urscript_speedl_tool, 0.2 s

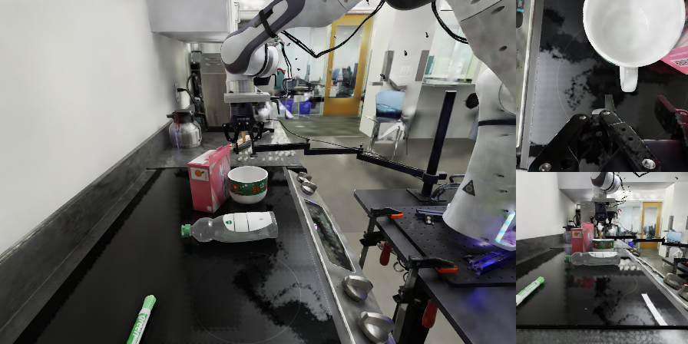R -44 275 799, 6 97 -25, -99 2 -17, 48. Camera 403, 0 40 91, 100 0 0

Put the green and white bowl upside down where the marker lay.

speedl(in_tool([0.000, 0.000, 0.071, 0.01, -0.02, -0.01]), a=5)
rq_move(114)
